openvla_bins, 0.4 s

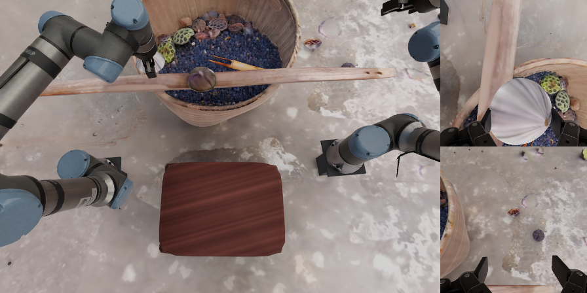R 561 -432 832, -5 -20 98, 100 -7 3, 88. L -236 -287 877, -12 3 99, -21 -98 0, 78. Camera 1282, -1 -29 -96

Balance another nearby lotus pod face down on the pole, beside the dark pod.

128 128 128 128 128 128 255 142 139 139 126 134 135 110
